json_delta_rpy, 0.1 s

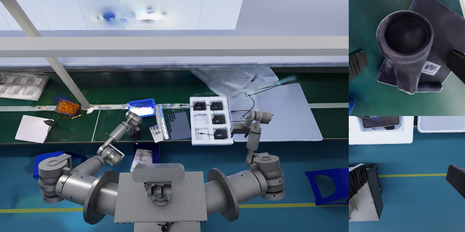R 406 -543 255, -4 -3 -100, -1 -100 3, 96. L 557 277 35, 0 0 -100, -85 53 0, 95. Camera -142 -40 1563, 49 -2 -87, -1 -100 1

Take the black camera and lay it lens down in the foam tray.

{"left": {"grip": 0.94}}
